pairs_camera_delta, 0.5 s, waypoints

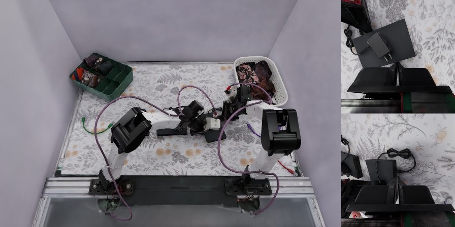R 267 30 1064, -40 12 91, 92 3 40, 0. L 164 98 1027, 71 37 60, -8 89 -45, 0. Camera 950, -2 -52 -85

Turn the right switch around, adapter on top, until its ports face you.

R: position x=-29 y=-10 z=+3 rotation rx=-11.4 ry=-2.2 rz=+0.5 | L: position x=+21 y=+6 z=-5 rotation rx=+4.1 ry=-1.5 rz=-2.0
